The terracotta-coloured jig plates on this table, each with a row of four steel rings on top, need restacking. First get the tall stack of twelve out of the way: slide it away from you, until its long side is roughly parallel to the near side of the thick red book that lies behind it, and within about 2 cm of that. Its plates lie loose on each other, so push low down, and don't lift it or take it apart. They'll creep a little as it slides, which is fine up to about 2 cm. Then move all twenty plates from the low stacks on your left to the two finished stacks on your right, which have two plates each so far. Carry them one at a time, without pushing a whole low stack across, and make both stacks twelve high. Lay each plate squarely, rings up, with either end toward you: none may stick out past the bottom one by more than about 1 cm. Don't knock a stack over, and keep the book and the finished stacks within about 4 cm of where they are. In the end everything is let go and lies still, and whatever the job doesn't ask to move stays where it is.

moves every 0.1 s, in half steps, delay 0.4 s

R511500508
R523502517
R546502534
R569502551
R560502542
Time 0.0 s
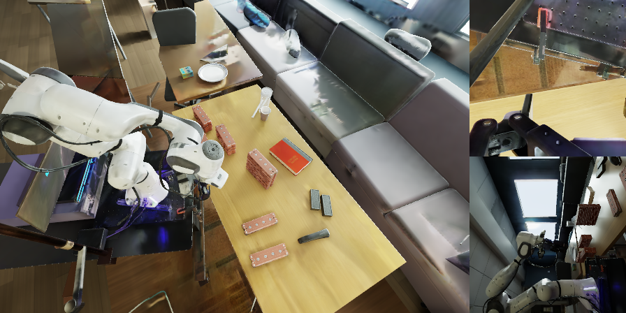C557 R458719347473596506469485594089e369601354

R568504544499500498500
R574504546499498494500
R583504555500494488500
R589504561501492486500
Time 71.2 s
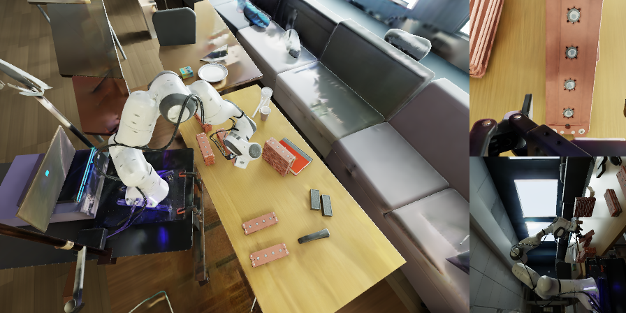C557 R499772429473582551586497550090e445624389

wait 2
R492514511
R487528521
R483540528
R484548529
R490548524
R495544519497500495500
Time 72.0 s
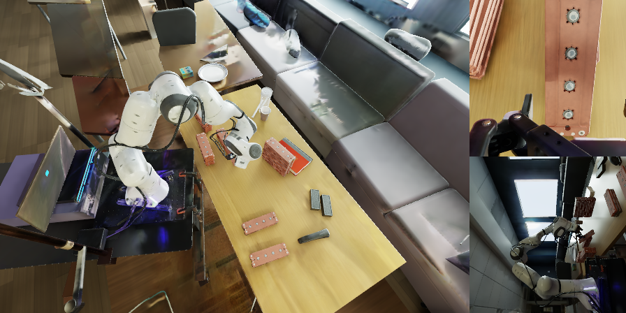C557 R498773431472581552586498550090e446625390

R500536512497500495500
R502530508496500493500
R505522504494500494500
R505514502494500494500
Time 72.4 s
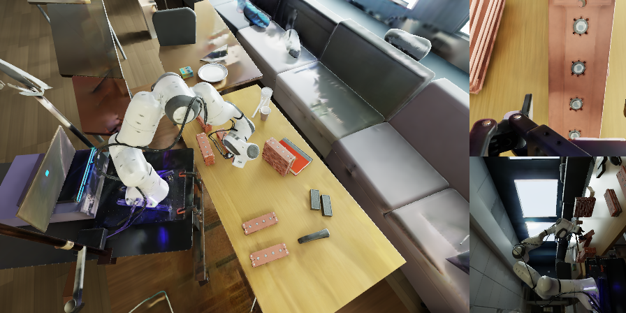C557 R495778435471580553586498550090e448627392

R507510501495500496500
R506508499495500496500
R505510497495500496500
R505510497495500496500
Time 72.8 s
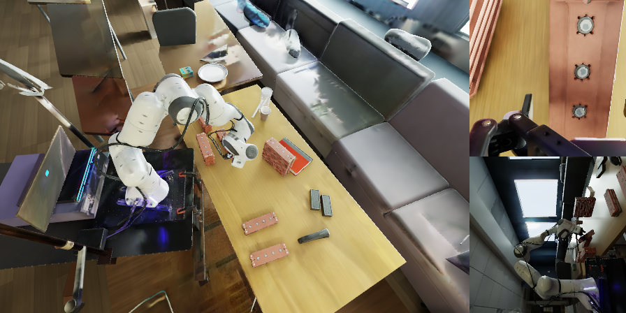C557 R494781437471580553586498551090e449629393

R503508496495500496460
R502506499496500497460
R502502499499500498460
R501500497499500498460
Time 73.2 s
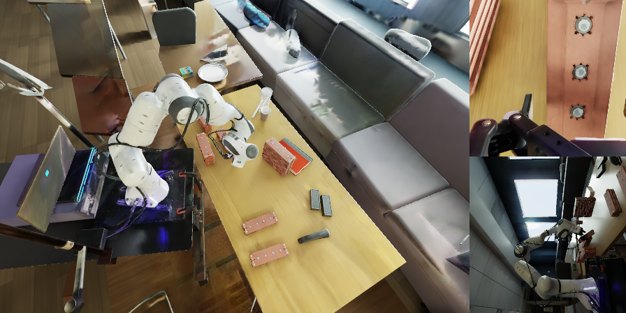C557 R495781437472580552586498551090e449630393

R503500496500502500460
R501498497500500500460
R501498497500500500460
R501498497500500500460
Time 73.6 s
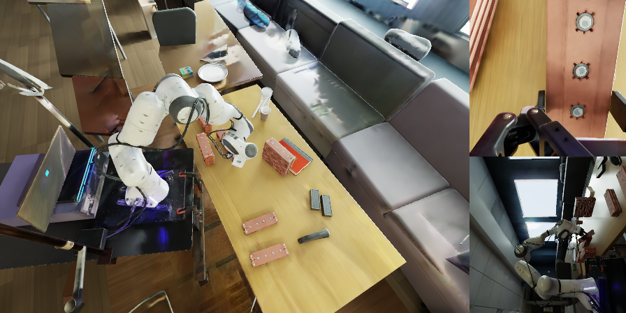C557 R495782437472581551586497551061e448630394

hold
hold
hold
hold
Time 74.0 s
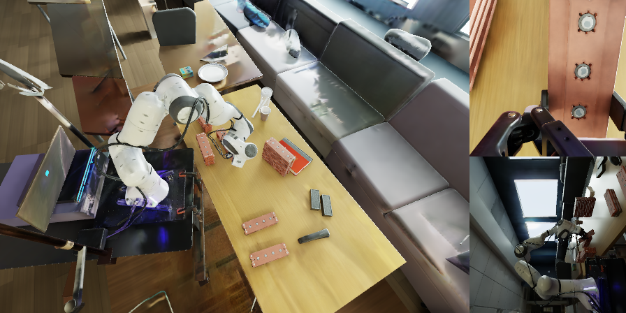C557 R495782437473581551586497551061e448630394

R499492498
R501488497
R502480492
R505472488
R502456492
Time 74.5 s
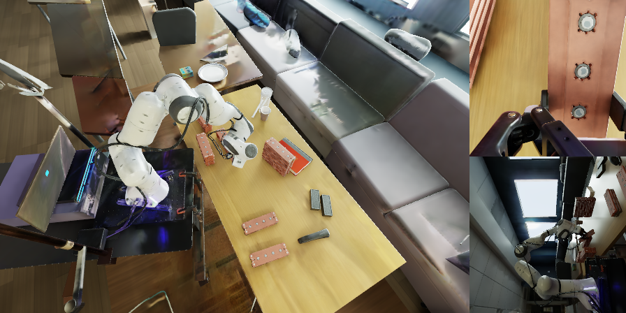C557 R496782436473582551586497550061e449630394

R498440497
R499428478
R500422454
R501430428498496505490
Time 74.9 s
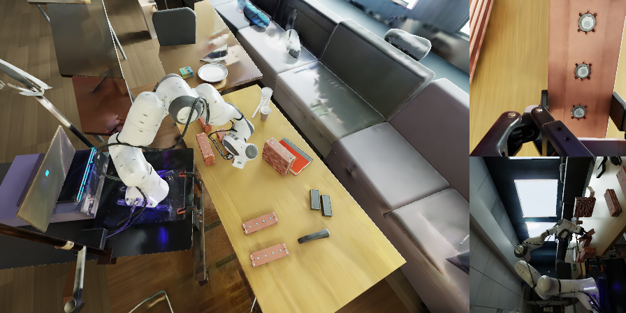C557 R497782435474582551587497550061e448629393

R504440413498494505490
R505448410497492506490
R506458408496486505490
R509464408495482503490
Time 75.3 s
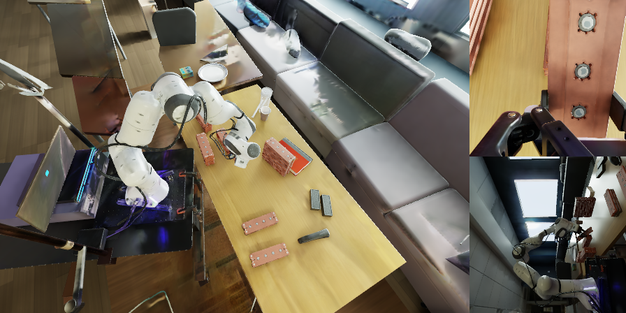C557 R501775430475583550586494551061e446626391

R510466412497478502490
R516470413496476500490
R519472411495472498490
R521474410495472498490
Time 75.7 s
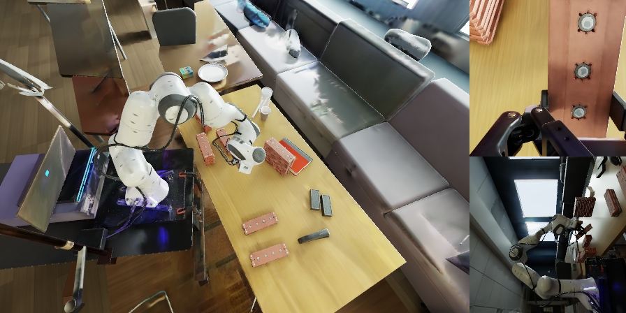C557 R504771415473585546583496555061e446623387

R521478410494470497490
R523482409494468497490
R523486409492468498490
R525490408491466496490
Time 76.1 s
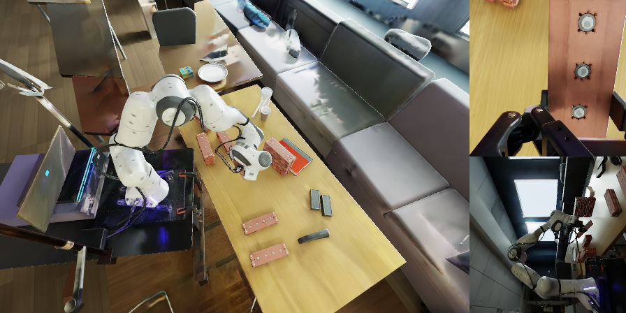C557 R508769401471587539576496565061e447623384

R525492406491464496490e517508470
R525496406491464496490e517508470
R529496404492464493490
R532498405492464493490
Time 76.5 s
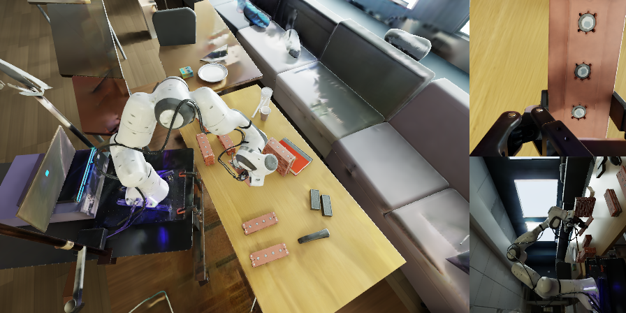C557 R512767390470590532567496574061e448623381

R532500405491464491490
R533502404491464489490
R535504403490462487490
R533504404491464489490
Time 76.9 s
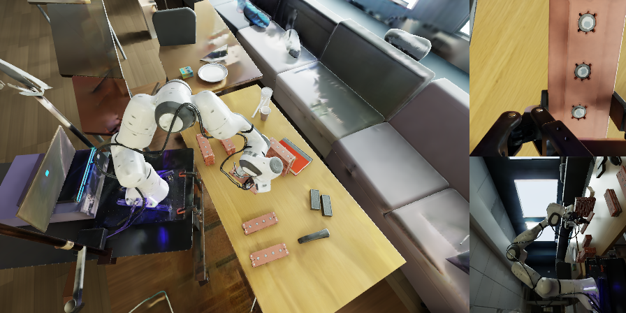C557 R517766374470593522552497586061e450623378

R535504403491464489490
R536506400493462488490
R537506402492464486490
R536506400492464486490
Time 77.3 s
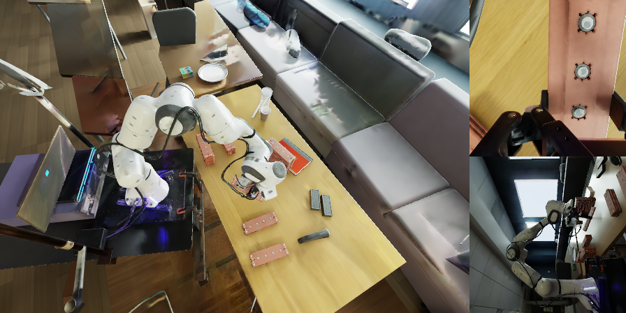C557 R521767361474596513536497593061e451624375

R536506400493464488490
R535506403495464487490
R536508400495464487490
R538508399498464488490
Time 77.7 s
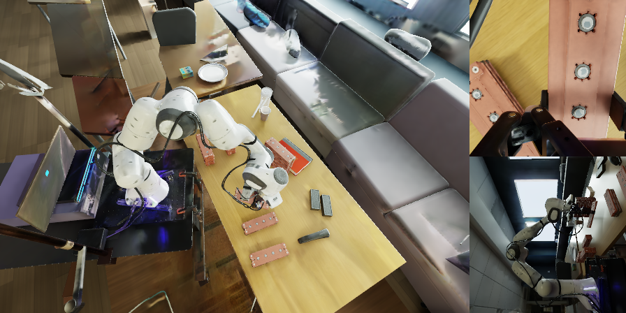C557 R526767349479597507522497598061e453625372

R538510403498466488490
R541512404498468488490
R542514406498468488490
R541514409499470489490
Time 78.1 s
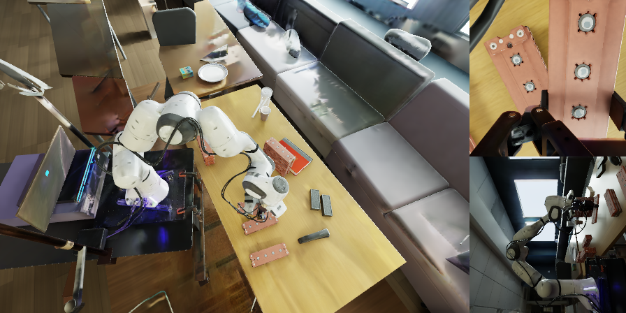C557 R531768333486599502503499600061e455627367

R543516408500472488490
R544518407501474490490
R545518408501474490490
R545522408501476490490
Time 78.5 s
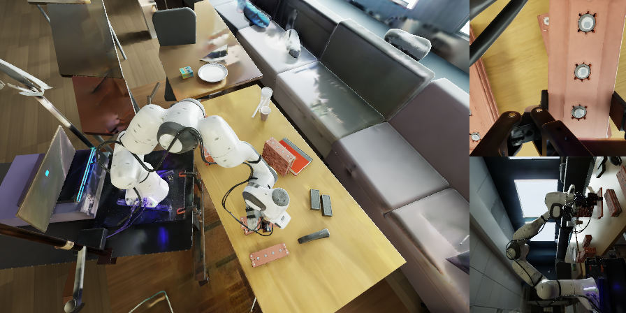C557 R535770318493600500488499599061e457630361

R545524413501480490490
R538520437501486493490
R536522446502490495490
R537520455501494497490e513538454
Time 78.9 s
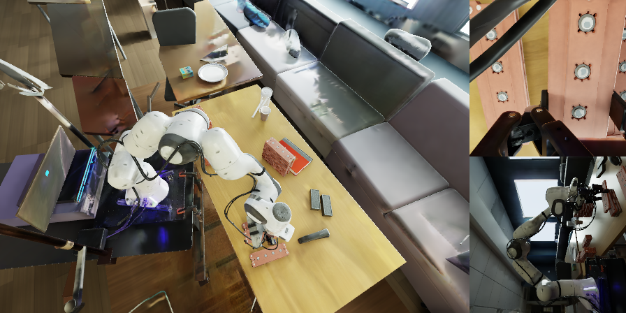C557 R539772305497600499477500597061e460634353

R534520458501494497490
R528516464
R520516466
R517516470
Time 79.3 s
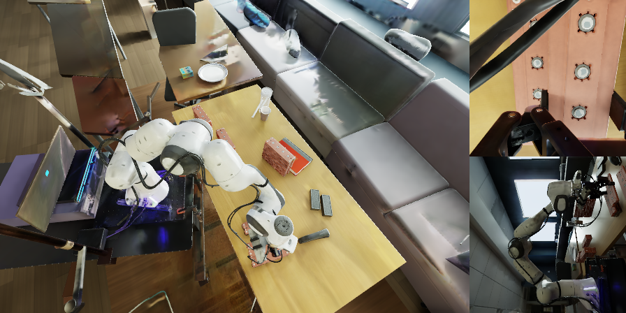C557 R542774296500600499472501596061e462638348

R514514476
R512514477
R511510483
R509512483
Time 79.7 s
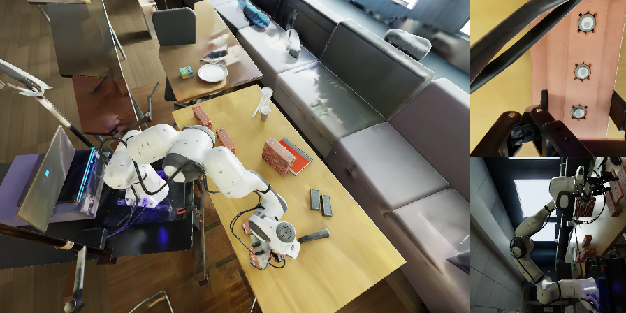C557 R546777291501600499471501596061e463643344

R507514487
R506514490
R504510491
R503506494
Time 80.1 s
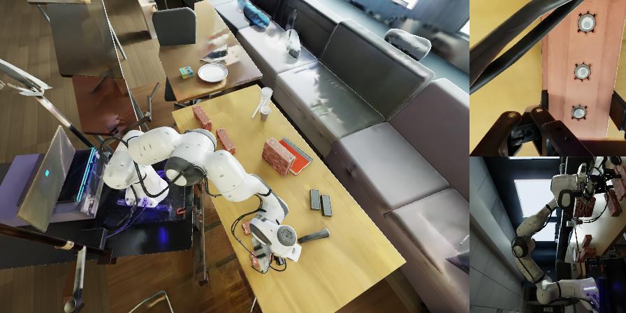C557 R547779288502600498471502596061e464645342

R503502494
R503498496
R503498496
R503498496
